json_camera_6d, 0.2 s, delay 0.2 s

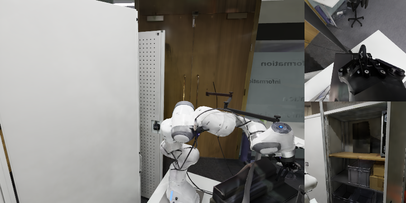R 739 360 880, 49 72 49, 43 29 -86, 13. Camera 915, 0 -97 -24
{"arm": {"position": [0.739, 0.360, 0.880], "rotation": [0.757, -0.632, 0.166, 0.429, 0.289, -0.856], "gripper": 0.013}}

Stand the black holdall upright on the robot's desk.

{"arm": {"position": [0.739, 0.360, 0.880], "rotation": [0.759, -0.631, 0.160, 0.421, 0.289, -0.860], "gripper": 0.037}}
